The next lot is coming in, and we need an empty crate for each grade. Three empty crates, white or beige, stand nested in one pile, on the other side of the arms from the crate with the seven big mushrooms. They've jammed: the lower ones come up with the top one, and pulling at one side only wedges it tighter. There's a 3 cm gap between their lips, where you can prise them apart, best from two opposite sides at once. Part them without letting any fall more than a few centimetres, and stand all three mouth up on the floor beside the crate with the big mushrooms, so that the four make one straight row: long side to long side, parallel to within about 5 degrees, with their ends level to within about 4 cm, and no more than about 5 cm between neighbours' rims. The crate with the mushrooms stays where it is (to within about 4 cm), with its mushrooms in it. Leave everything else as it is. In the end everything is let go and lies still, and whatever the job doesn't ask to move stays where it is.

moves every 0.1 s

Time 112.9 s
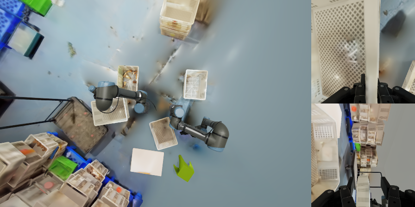C593 R571819137405500468500400500057 L313814258506592461487540591018

L526502580500518500490
L536502588500521500490
L546502593500523500490
L558502595500524500490
L569502596500526500490
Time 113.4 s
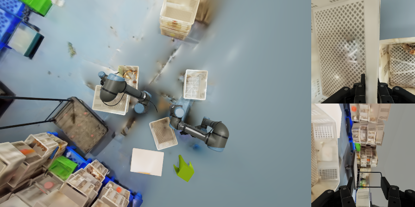C593 R571819137405500468500400500057 L333815299493592461518540590018

L580503594500527500490
L591503589500529500490
L601503581500529500490
L610503572500530500490
L617502562501530500490
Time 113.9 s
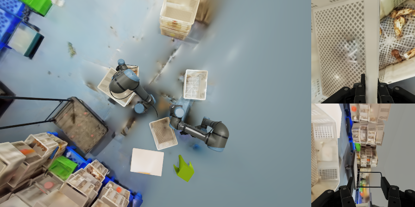C593 R571819137405500468500400500057 L376816336476592468556540572018

L622502550501530500490
L624502537500530500490
L623503524500529500490
L621502512500528500490
L617502501500527500490
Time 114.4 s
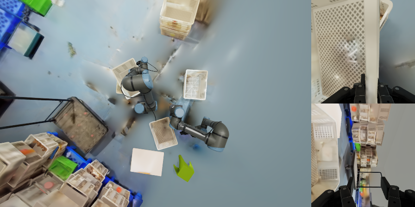C593 R571819137405500468500400500057 L432817350465592482583539540018

L610502492500526500490
L601502483500524500490
L591502478501522500490
L581501475501520500490
L570502474500518500490
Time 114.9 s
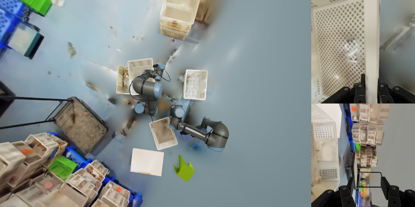C593 R571819137405500468500400500057 L475818342461592497592539508018

L558501474500515500490
L545501477500512500490
L532501482500509500490
L519500490500505500490
L508500496
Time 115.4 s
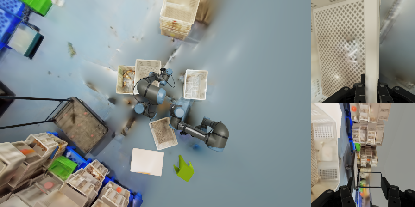C593 R571819137405500468500400500057 L491819334461592502592539494018

L502500499
hold
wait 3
L501507502
L503528506
L505557511
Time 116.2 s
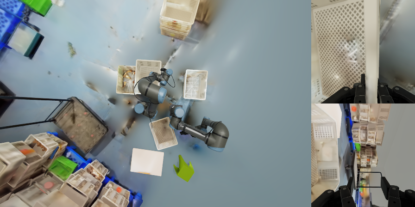C593 R571819137405500468500400500057 L492824335461592503592539494018

L505584511
L503600507
L499606499
L496600491
L494583487
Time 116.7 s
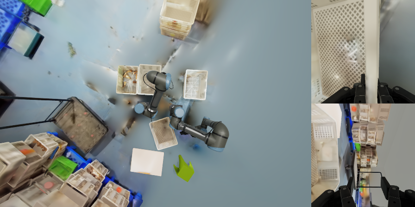C593 R571819137405500468500400500057 L493867336461592503592539494018

L495555488
L497525494
L499506498
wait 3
L500501500
L500502500
L500503500
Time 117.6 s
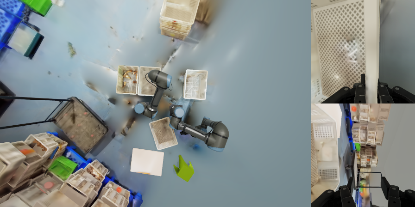C593 R571819137405500468500400500057 L492878334461592502592539494018

L499504499
L500503500
L500502500500500500514
L500501500500500500505
L499502499500500501533
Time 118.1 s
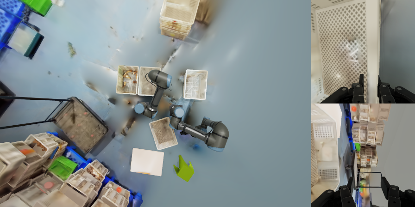C593 R571819137405500468500400500057 L492878334461592503592539494024

L499502499500500500527
L500502499500500500526
L500501499500500500515
hold
hold
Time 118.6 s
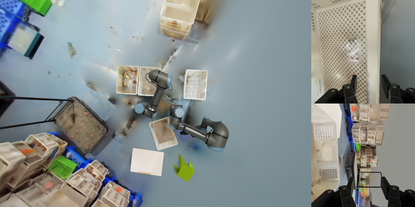C593 R571819137405500468500400500057 L492879333460592503592540494050

hold
L507484501
L521449502
L532416500
L529420497
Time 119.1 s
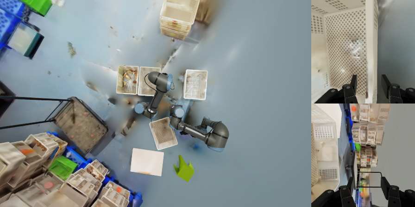C593 R571819137405500468500400500057 L499860333460592502591540494050

L515456496
L504487498
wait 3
L494497504500499500500
L479489515500494500500
L454477529500487500500
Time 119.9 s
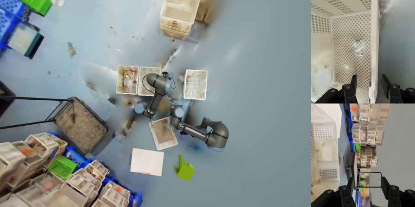C593 R571819137405500468500400500057 L497851336460592501592540497050

L429465540500480500500
L407457543500476500500
L389451538500472500500
L377447528500470500500
L372446515500469500500
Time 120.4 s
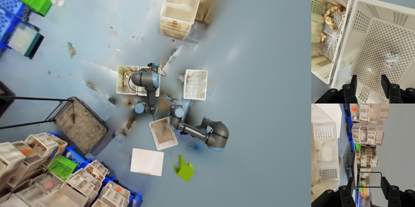C593 R571819137405500468500400500057 L451831351463592485585540534050

L376448501500470500500
L387453489500473500500
L404459481500477501500
L427469480500482501500
L454480485500488500500
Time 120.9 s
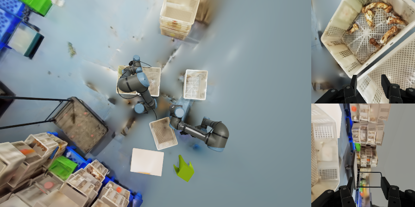C593 R571819137405500468500400500057 L407812346471591472567541563050

L480491493500495500500
L495497498
hold
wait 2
R499502499500502499500
R499509497500507495500
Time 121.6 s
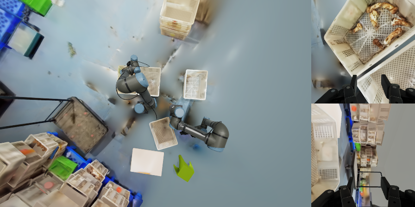C593 R571819136405500469500400500057 L404811345471591471565540564050

R499520494498514491500
R500531489497522486500
R500539482495528482500
R500544472495533478500
R500546461492536476500
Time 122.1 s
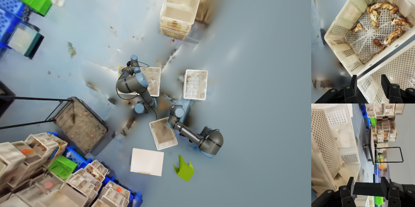C593 R571834128403525507476404512057 L404811345471591471565541564050

R499546448491538474500
R494542434488539473500
R486536421486539472500
R475529411484538473500
R463520406483536474500
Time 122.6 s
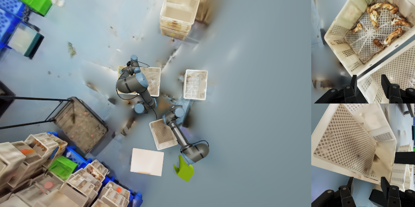C593 R565851095442567546457426552057 L404811345471591471565541564050

R451511405482533477500
R442502410481529480500
R438497420482524483500
R441493435484519487500
R451493452488514491500
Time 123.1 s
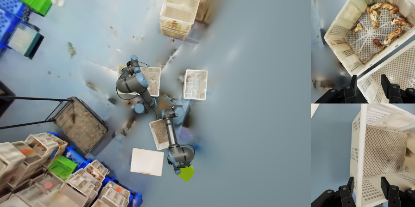C593 R540851058482590540467457584057 L404811345471591471565541564050

R468495471492509495500
R485499487497504497500
R497501497
hold
R500502501
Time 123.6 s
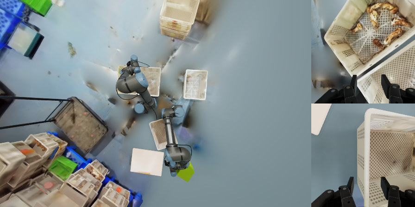C593 R534849053488592536471462588057 L404811345471591471565541564050

hold
hold
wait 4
R499520506
R495562522
R491597539
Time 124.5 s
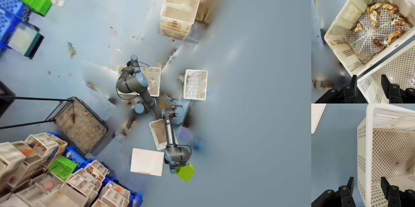C593 R534863057488592536470462588057 L404811345471591471565541564050

R490589540
R494547523
R498513507
hold
hold
hold
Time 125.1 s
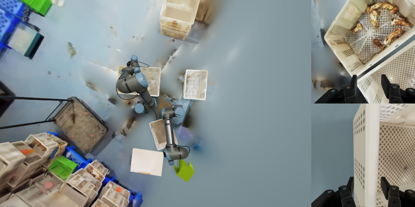C593 R532880066488592537470462587057 L404811345471591471565541564050

R500500499500501500460
R500500499500501500460
R500500499500500500460
R500500500500500500460
R500500500500500500476
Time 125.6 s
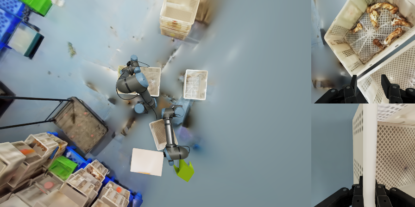C593 R532880065488592536471462588018 L404811345471591471565541564050

R500500501500500500482
R500500501500500500482
R500500501500500500482
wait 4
R500495500
R500490500
R500484500
R500481499
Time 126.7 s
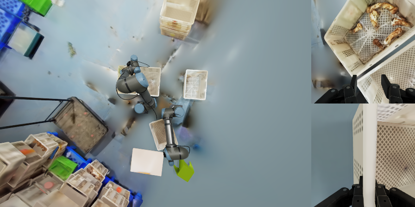C593 R532877066488592537471462588018 L404811345471591471565541564050

R500481499
R500481499
R500481498
R500487499
R500493498
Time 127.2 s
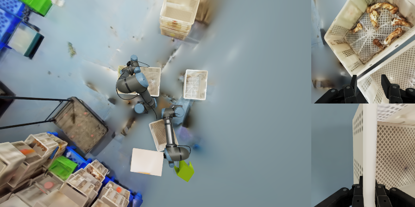C593 R532870066488592537471462588018 L404811345471591471565541564050

R500498499
R500498498
R500498498
R500498498
R500498499
R500498499
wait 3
R505499499
R519496497500497500490
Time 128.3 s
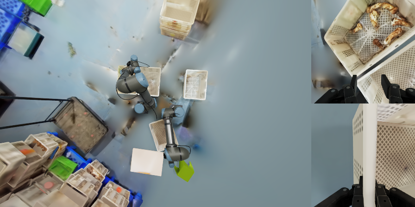C593 R532870065488592536471462588018 L404811345471591471565541564050

R541492494500494500490
R565487491500490500490
R585483493500487500490
R605478496499484500490
R622475503499481500490
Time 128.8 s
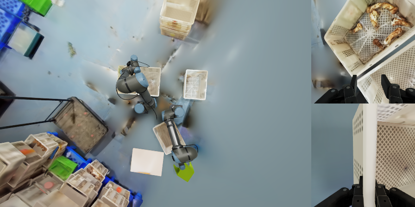C593 R567863063482593533455462581018 L404811345471591471565541564050

R635473515500480500490
R645470529500478500490
R596479522500486500490
R599478533500484500490
R611476549500482500490
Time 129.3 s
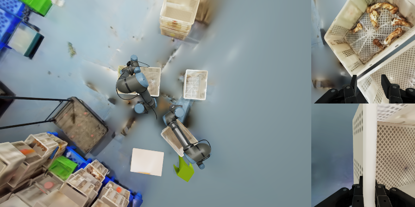C593 R618852074473592527435462566018 L404811345471591471565541564050

R600479545500484499490
R597476555500484499490
R603473573500481500490
R594476567500483500490
R585476574500483500490
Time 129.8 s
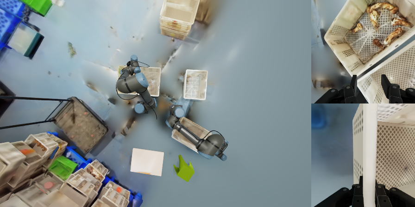C593 R664841103467593519419462546018 L404811345471591471565541564050

R585474591500481500490
R576477583500483500490
R565477586500484499490
R561476599500483500490
R556478590500485500490
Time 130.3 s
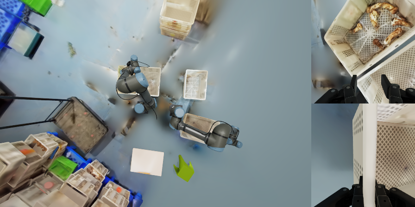C593 R696830145464593509410463522018 L404811345471591471565541564050

R543480588500486500490
R539478595500485500490
R545472628500480500490
R531475615500482500490
R521478600500485499490
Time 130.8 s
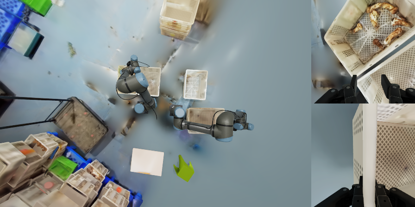C593 R713819190463593499407463499018 L404811345471591471565541564050

R513482582500488500490
R506487561500491500490
R503492537500494500490
R501496517
R500500505
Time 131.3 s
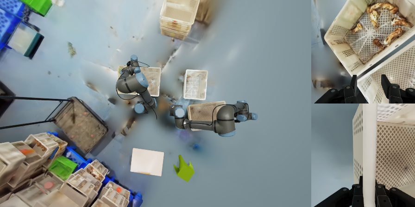C593 R715815211463593495408463489018 L404811345471591471565541564050

hold
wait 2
R500500506
R501501520500497500490
R502501542500494500490
R501501566501490500490
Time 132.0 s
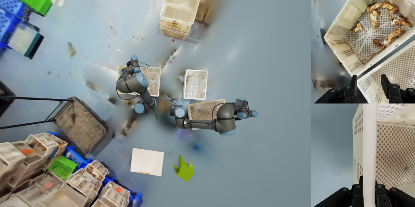C593 R715815220464593493408463484018 L404811345471591471565541564050

R497502587500487501490
R491503605500484501490
R482503620500482500490
R470503632500480500490
R456504642500479500490
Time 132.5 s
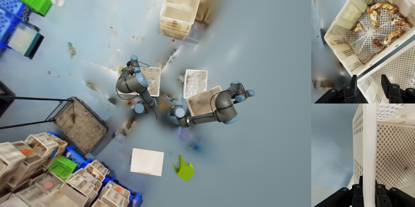C593 R708815271467593484416463460018 L404811345471591471565541564050

R440503646500477501490
R457503595500485500490
R446503594500484500490
R429504603500482500490
R434503591500483501490
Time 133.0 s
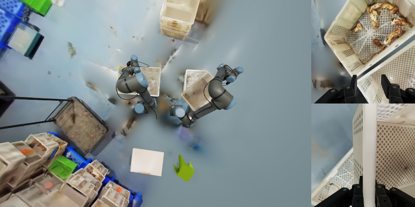C593 R680816323472593475431463438018 L404811345471591471565541564050

R426504584500483501490
R410503587499481500490
R418503579500484500490
R413503569500484500490
R398504566500482500490
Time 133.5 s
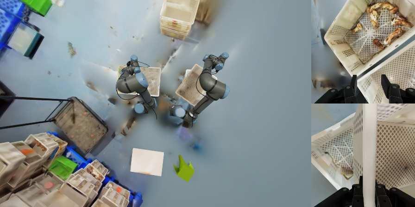C593 R645817356480593469449463422018 L404811345471591471565541564050

R407503559499484500490
R408503547499485500490
R399504542499484501490
R360504551500478501490
R370504537500480500490
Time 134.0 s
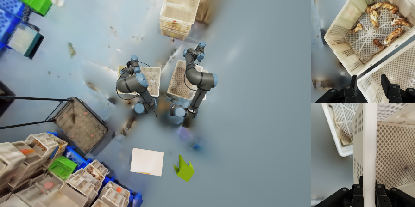C593 R593818380489593464474462411018 L404811345471591471565541564050

R383503524500482500490
R399503514499485500490
R418503507499488500490
R439503503499492500490
R463502501500495500490
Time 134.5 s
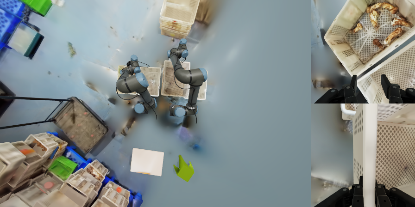C593 R554818385497592462492462408018 L404811345471591471565541564050

R484502500
R495502500
R500502499
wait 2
R500518502
R499561507
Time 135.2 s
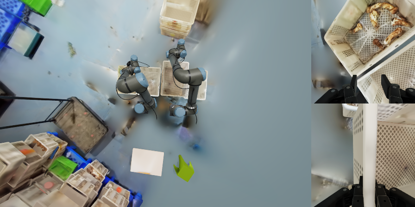C593 R552822385497592462493462408018 L404811345471591471565541564050

R500613509
R502647504
R502600500
R504587493
R503560493
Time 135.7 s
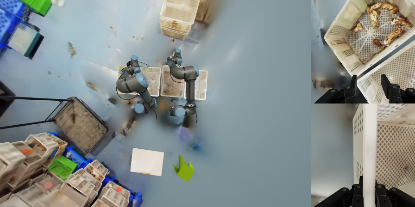C593 R552869386497592462493462408018 L404811345471591471565541564050

R503550494
R501513498
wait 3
R501501500
R501502500
R501503500
R500503501
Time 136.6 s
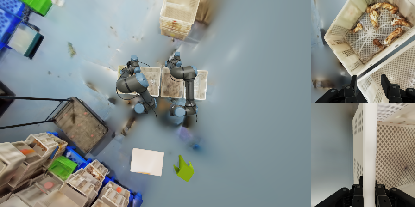C593 R552878384497592462493462408018 L404811345471591471565541564050

R500502501500500500514
R500502501500500500505
R500502500500500500533
R500502501500500500526
R500501501500500500526
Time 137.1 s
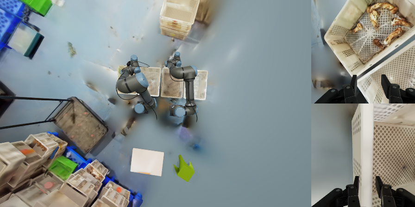C593 R552879385497592462493462408043 L404811345471591471565541564050

R500501500500500500514
hold
hold
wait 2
R500485507
R501450521
